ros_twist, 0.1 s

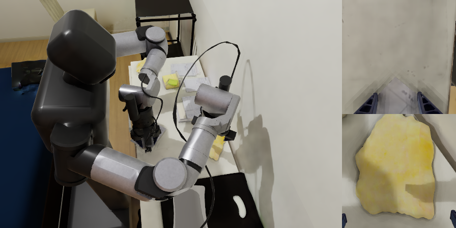R 458 -93 110, 16 24 -96, 82 -58 -1, 103. L 194 -54 13, 2 -25 -97, -100 -5 -1, 42. Camera 222 -541 879, 9 60 -80, 99 -15 0

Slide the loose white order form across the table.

right_twist: {linear: {x: 0.000, y: 0.000, z: 0.000}, angular: {x: 0.00, y: 0.00, z: 0.00}}
right_gripper: {position: 0.103}
left_twist: {linear: {x: 0.011, y: 0.056, z: -0.008}, angular: {x: 0.00, y: 0.00, z: 0.00}}
left_gripper: {position: 0.042}
